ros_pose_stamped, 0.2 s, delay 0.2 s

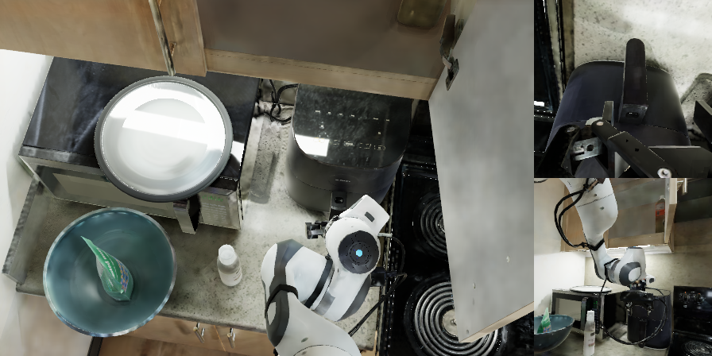R 620 -132 202, 44 4 -90, -12 99 -2, 79. Camera 162 -20 1532, 38 3 -92, 9 -100 0
pose: {position: {x: 0.6202, y: -0.1315, z: 0.2020}, orientation: {x: -0.061, y: 0.972, z: 0.005, w: 0.228}}
gripper: {position: 0.0786}

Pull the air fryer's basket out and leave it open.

pose: {position: {x: 0.6542, y: -0.1370, z: 0.1674}, orientation: {x: 0.012, y: 0.977, z: -0.003, w: 0.215}}
gripper: {position: 0.0789}
